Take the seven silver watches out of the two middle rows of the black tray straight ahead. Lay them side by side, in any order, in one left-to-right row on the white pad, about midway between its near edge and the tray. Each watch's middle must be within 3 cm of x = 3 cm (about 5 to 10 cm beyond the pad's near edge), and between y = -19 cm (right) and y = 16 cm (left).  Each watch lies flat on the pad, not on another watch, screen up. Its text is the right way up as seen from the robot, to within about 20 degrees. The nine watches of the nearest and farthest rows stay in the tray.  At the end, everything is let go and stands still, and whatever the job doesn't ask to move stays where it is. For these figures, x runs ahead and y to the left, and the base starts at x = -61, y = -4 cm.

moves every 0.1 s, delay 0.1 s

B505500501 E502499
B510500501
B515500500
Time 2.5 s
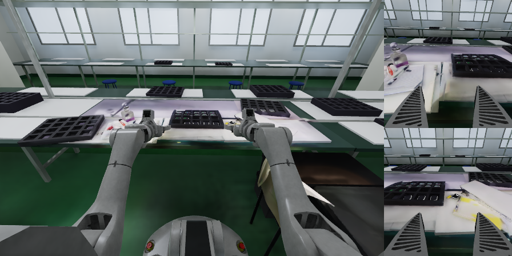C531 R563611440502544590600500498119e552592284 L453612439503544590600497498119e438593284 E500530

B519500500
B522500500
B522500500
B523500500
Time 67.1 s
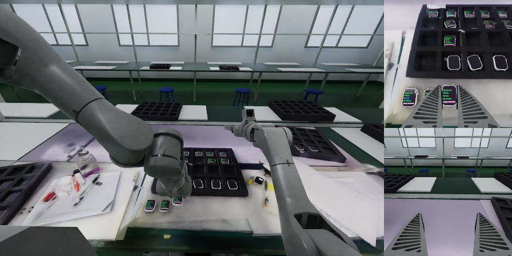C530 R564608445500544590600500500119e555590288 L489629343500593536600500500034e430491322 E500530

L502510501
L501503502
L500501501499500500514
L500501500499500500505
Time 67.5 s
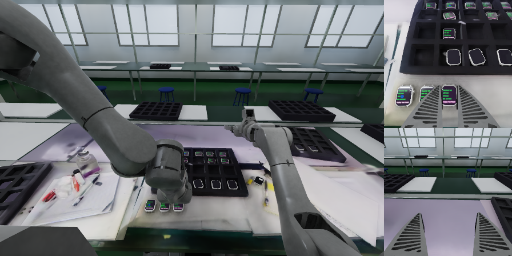C530 R564608445500544590600500500119e555590288 L489632343500593536600500500037e435492324 E500530

hold
hold
hold
hold
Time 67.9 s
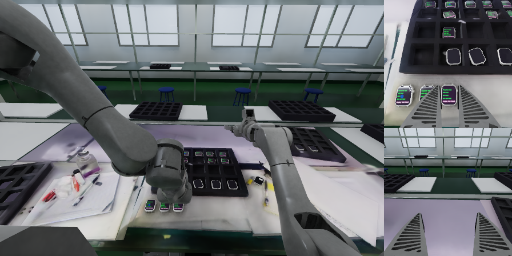C530 R564608445500544590600500500119e555589288 L489632343500593536600500499039e434491323 E500530

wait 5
R495501491494497499500 L500487500
R491501482487494498500 L500475500
R484497470479490497500 L484465504e484460477
R481498461481486497500 L468460509501500501500e473452465
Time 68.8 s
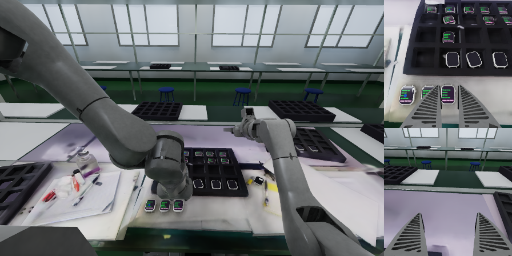C530 R559611437494559580600499508119e560587293 L487625343500594535600500500039e430485319 E500530

R490492477483493497500 L479470510
R493500468474492494460e598435553 L469482513503500499500
R487502453462487492460e593401570 L448489514
R477503441462488492460e575405566 L440483519503500499500e456477451
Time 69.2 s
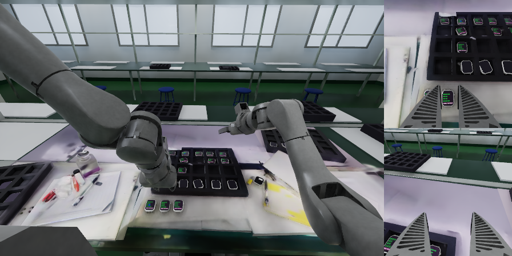C530 R546610433484568572598500522075e572580302 L470617347499593536600500500039e419474306 E500530

R476503432462491492463e570404558 L442479524504501499500e460481448
R467505432467496493471e564409548 L446479524504501500500
R459505436473500494494e556413541 L449480522503500500500
R455510441477505495500e543419536 L462485517e423567439
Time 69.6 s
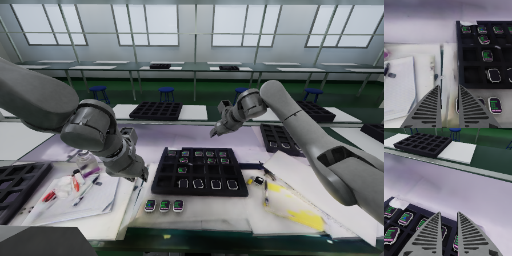C530 R524611423476579557593502537037e582566313 L448611355499592540600501499039e402474288 E500530

R454515447481509495500e526426532 L470492510501499499500e432582443
R453516458486511496500e507437529 L485497505e463555464
R448510472492510497500e487449526 L498499501
R448510487498506499500e475472519
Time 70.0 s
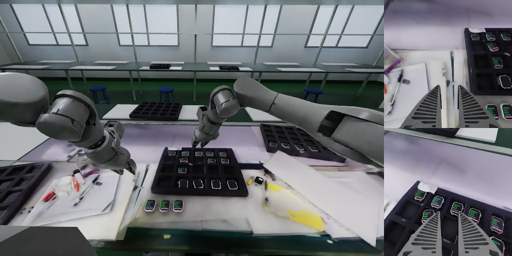C530 R503620404482589542595504531037e584551321 L441609357500591541600499500039e385491274 E500530

R451510499 L497500500
R472520498 L497501499
R488525497 L497501499
R499516499e501497501
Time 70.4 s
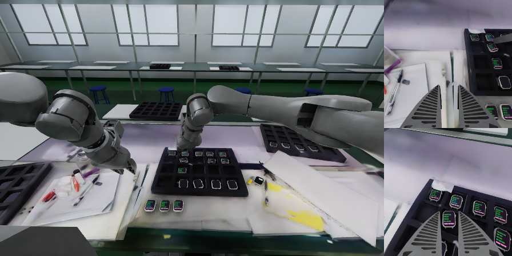C530 R491625404482588544595504530037e578548325 L441609357500591541600500500039e385492273 E500530

R500507499e502493502
R498495504
R499497502
hold
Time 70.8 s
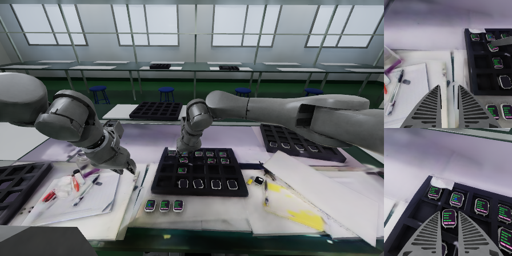C530 R491627404482588544595504530037e578547325 L441609357500591541600500500039e385492273 E500530

hold
hold
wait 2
R501506498
R501510497500499500500
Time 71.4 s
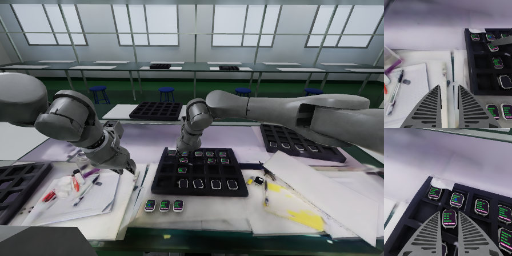C530 R490627404482588544595505530037e578547325 L441609357500591541600500500039e385492273 E500530

R502509498
R502508499e503490503
R502509500e503488504
R499499505
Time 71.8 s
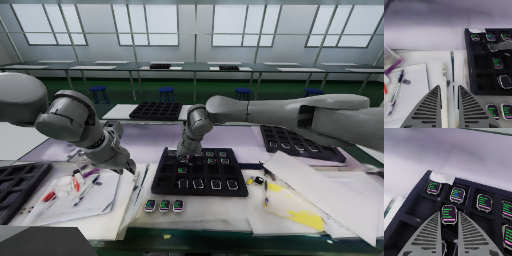C530 R491632403482588543595505531037e579546325 L441609357500591541600500500039e385492273 E500530

R498501502
R499506500
R500507500e500493502
R501506500e500490503
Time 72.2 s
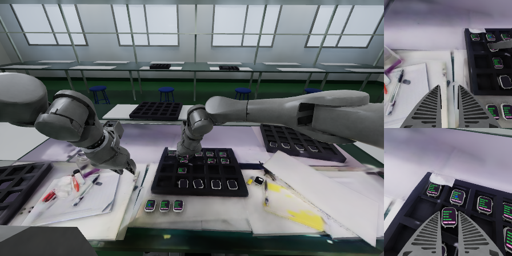C530 R491634403481588544595505531037e579545325 L441609357500591541600500500039e385492273 E500530

R501501501
R501501501500500499492
R501501501500500499492
R501500500500500500494
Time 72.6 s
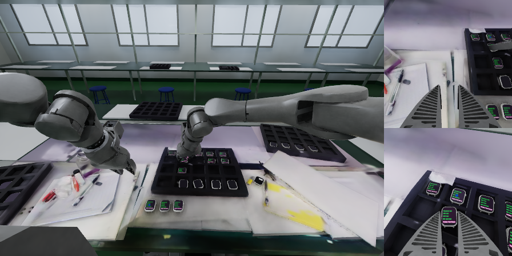C530 R491634403481588543595505531035e579543326 L441609357500591541600500500039e385492273 E500530

R501501500500499500495
R501501500500499500495
R500500500500500500505
hold
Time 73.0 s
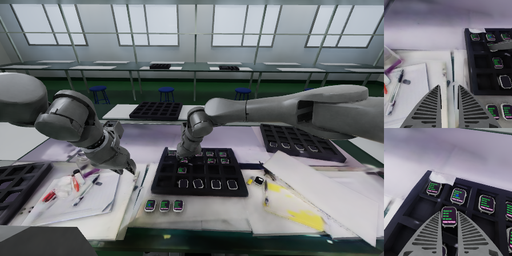C530 R490634403481588543595505531035e579543326 L441609357500591541600500500039e385492273 E500530

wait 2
R500498500
R500497500
R499492500
R499488500e502485504
R499483501e503480505
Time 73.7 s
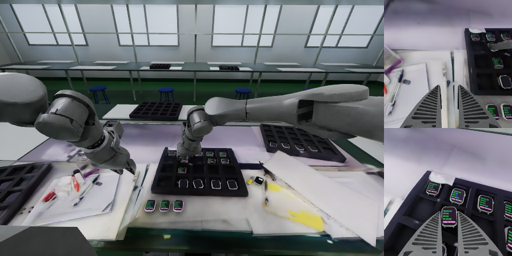C530 R491633402482589543595505531035e579541326 L441609357500591541600500500039e385492273 E500530

R498477504
R497484503
R499494501
R499498500
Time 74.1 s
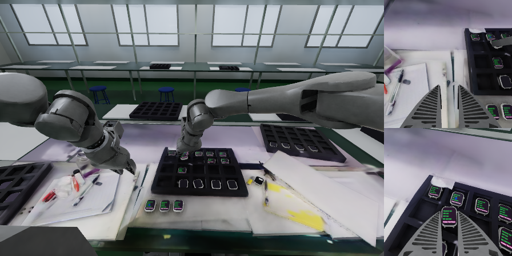C530 R491628403481588543595505531035e580537327 L441609357500591541600500500039e385492273 E500530

R499498500
R499498500
R499498500
R498498500
R498499500
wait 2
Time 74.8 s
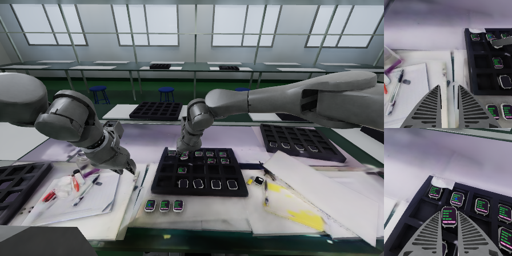C530 R491627403481588543595505531035e581536327 L441609357500591541600500500039e385492273 E500530

R499487499
R500475499
R505476481502503499500
R510484461503506499500e524487496
R510494445503508500500e523470497
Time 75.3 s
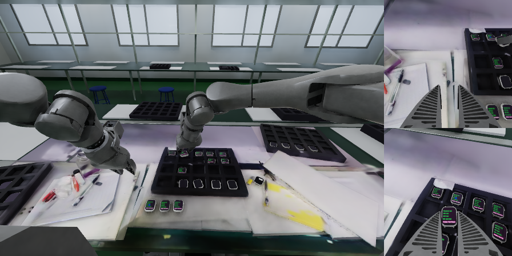C530 R491620395483588545596504528035e583530328 L441609357500591541600500500039e385492273 E500530

R513497443504510499500
R511492444506510500500
R508490444506509500500
R508492442506509499500e456444506
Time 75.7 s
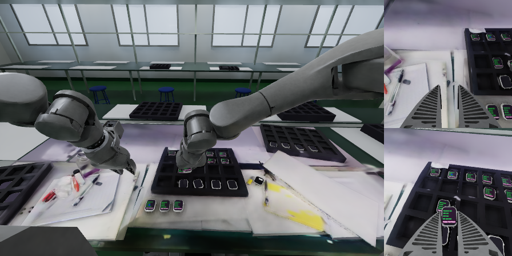C530 R497621370491586550599503514035e582515328 L441609357500591541600500500039e385492273 E500530

R509494442506509499500e441455504
R508500442506508499500
R509507442505509499500
R508525458503505498500
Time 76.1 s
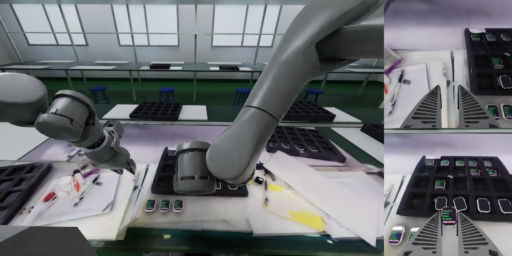C530 R502621347499582557600501499035e562505329 L441609357500591541600500500039e385492273 E500530

R502539476
R500535489
R498525494
R499512498
